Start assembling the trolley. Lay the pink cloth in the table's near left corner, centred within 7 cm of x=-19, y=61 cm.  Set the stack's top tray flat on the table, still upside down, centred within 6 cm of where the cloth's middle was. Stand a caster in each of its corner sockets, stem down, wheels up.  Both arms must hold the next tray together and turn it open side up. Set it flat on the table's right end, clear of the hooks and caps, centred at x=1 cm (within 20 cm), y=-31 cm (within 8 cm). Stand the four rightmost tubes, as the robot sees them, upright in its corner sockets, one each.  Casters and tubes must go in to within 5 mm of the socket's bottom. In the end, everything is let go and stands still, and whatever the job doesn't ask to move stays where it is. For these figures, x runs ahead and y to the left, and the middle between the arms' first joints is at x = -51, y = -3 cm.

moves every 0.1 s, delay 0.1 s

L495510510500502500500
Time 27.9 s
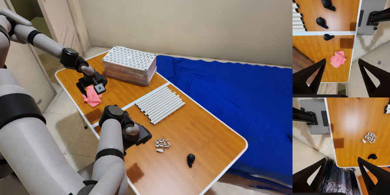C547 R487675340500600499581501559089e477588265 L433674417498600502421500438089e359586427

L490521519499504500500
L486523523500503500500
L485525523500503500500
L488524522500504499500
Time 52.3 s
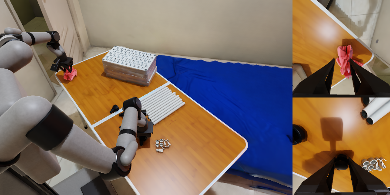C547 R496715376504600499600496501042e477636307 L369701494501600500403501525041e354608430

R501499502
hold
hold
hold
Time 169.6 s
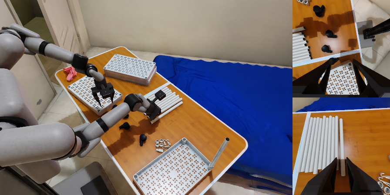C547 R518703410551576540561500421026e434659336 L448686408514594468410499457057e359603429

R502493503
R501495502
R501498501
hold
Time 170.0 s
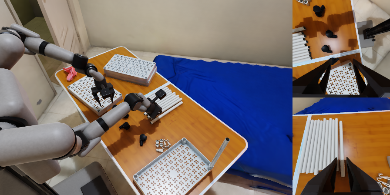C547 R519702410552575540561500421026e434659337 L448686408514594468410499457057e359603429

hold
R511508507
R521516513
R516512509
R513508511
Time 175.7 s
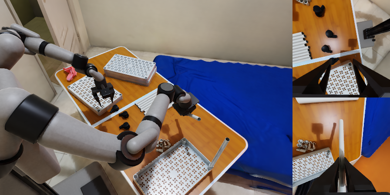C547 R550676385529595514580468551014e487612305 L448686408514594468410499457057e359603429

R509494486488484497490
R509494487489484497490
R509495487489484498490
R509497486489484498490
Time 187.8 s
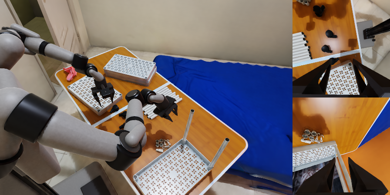C547 R533681383554584493566463565035e484616308 L448686408514594468410499457058e359603429

R490511513515514505500
R490510513515515505500
R489511513515514505500
R488511515515513505496
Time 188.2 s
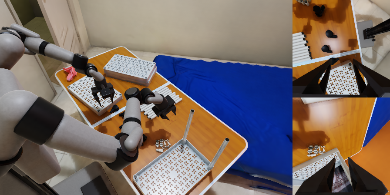C547 R531685387550586500578454542035e482624311 L448686408514594468410499457058e359603429

R488511513515514506500
R487511514515514506500
R487509516515514505500
R487510515515513505500
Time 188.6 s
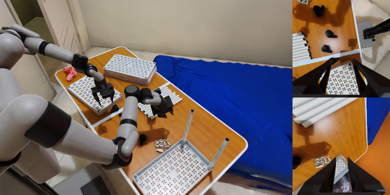C547 R529688392547588508586452516032e476635314 L448686408514594468410499457058e359603429

R488510515515513505500
R489509514515514505500
R488509514516514505500
R489508515516514505500
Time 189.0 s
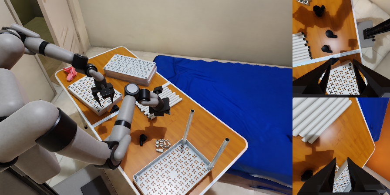C547 R526691397546587517589455490032e467645319 L448686408514594468410499457058e359603429

R489509514515514505500
R489508515515514505500
R489506517516513504500
R491507515516513504500
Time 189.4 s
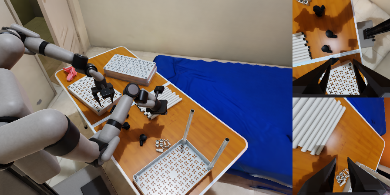C547 R523694401546585525586464464032e454654326 L448686408514594468410499457058e359603429

R491508514516514505500
R491508514516514505500e458504527
R489507516517514505500e461500526
R491506513515513505500
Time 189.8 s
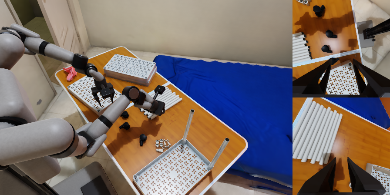C547 R521697407549581533578477442032e439657335 L448686408514594468410499457058e359603429

R493506510513512505500
R495504508511510503500
R496502505507505503500e496500502
R498503503505504503495e501502498
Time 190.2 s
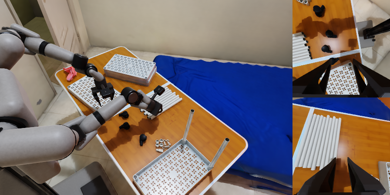C547 R518699411550577538570489429032e430656342 L448686408514594468410499457058e359603429

R501503500505505501495
R500502503506506501500
R497503505507506502500
R498504504507506503500e499501499
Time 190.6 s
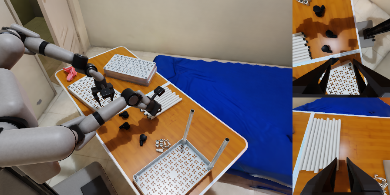C547 R518699412553575540565494425027e429656342 L448686408514594468410499457058e359603429

R497505503505504503500e503503495
R499505499
R502501499
hold
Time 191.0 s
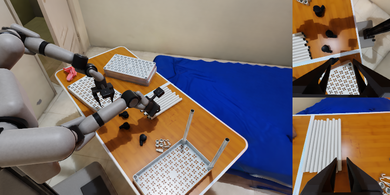C547 R517701413552575541562500422027e429657341 L448686408514594468410499457058e359603429

hold
hold
hold
hold
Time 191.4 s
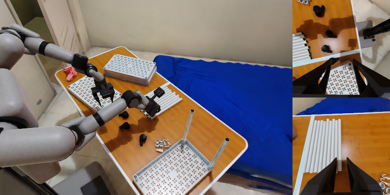C547 R517701413552575541562500421027e429656342 L448686408514594468410499457058e359603429

hold
R509508507
R517517515
R512511512
R511501517e520490505
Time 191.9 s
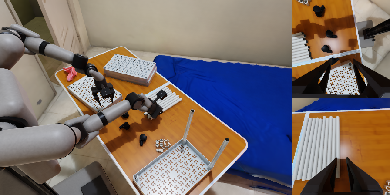C547 R521707414552576540561500421027e433654344 L448686408514594468410499457058e359603429

R514503517502501499500e525487505
R514508512
R509509505
R503510505
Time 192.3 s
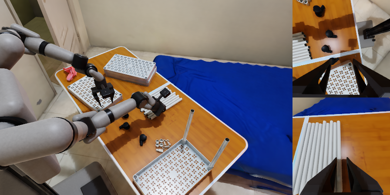C547 R525709420553575541561500421027e441649346 L448686408514594468410499457058e359603429

R501506503
R500503503
R500503503e508499496
R499507501e508500496
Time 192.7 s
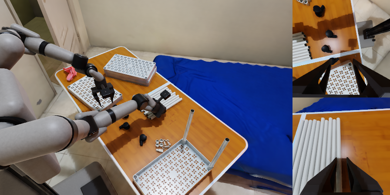C547 R526713420552575541561501420027e443648346 L448686408514594468410499457058e359603429

R502505498
R500505499
R500506498
R500507497
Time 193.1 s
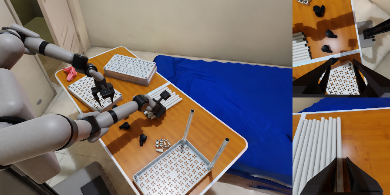C547 R526714421553574541561501421027e445648346 L448686408514594468410499457058e359603429

R501506496
R502503498
hold
hold
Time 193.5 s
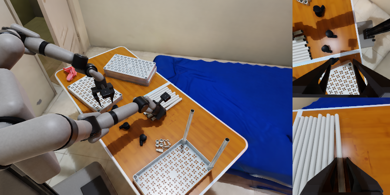C547 R526716420553575541560501420027e446647345 L448686408514594468410499457058e359603429

R500500501500499500474
R499501501500499500474
R499501500499500500487
R499500500500500500486
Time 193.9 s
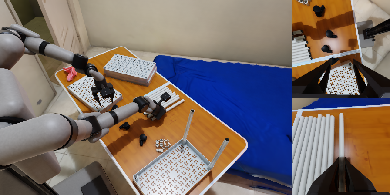C547 R526716420553575541561501421015e446647345 L448686408514594468410499457058e359603429

R500499500500500500486
hold
hold
hold
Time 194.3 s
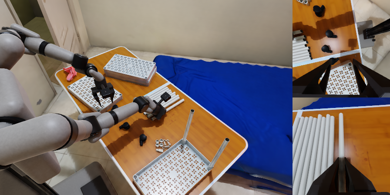C547 R527716420553575541561500420015e445648345 L448686408514594468410499457058e359603429

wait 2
R500485499500499499490
R500469498
R497469487496492498490
R494481472491486497490
R494493461488484496490
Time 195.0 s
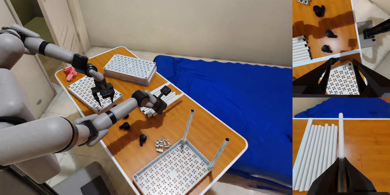C547 R526703418552574543567497426015e443652341 L448686408514594468410499457058e359603429

R494499457487484496490
R496493460488484495490
R497488464489483495490
R499486464489483494490
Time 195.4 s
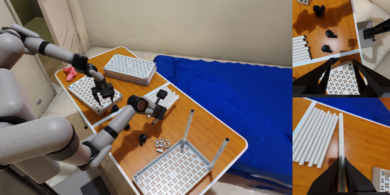C547 R523700404546578543581483445015e447660322 L448686408514594468410499457058e359603429

R500485463489483494490
R499485463489483495490
R499484463488483495490
R499484465489483495490
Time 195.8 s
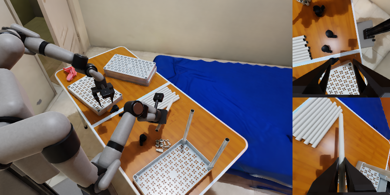C547 R522694390542581542590470469015e459657302 L448686408514594468410499457058e359603429

R499484465489483495490
R499485464489483495490
R498484465489483496490
R500484465489483496490e522454458
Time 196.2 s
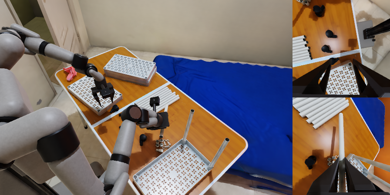C547 R521687377538584539592461495015e469645284 L448686408514594468410499457058e359603429

R500485465489483496490e518450460
R501485464488483495490
R501485463488483495490
R500487463489483496490
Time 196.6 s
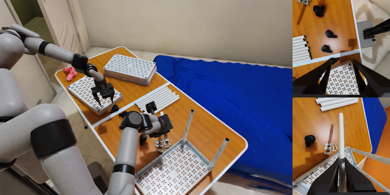C547 R521680364535587536587456523015e476627269 L448686408514594468410499457058e359603429

R501488463489484496490
R503488462488484496490
R500490463488484497490e496437481
R503490462488484496490e493436486
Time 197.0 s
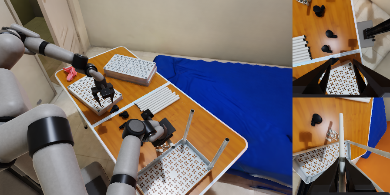C547 R521675351532590531575456550015e475608258 L448686408514594468410499457058e359603429

R507487463489484494490
R511486463490485493490
R508490463490485494490
R508491463490484494490
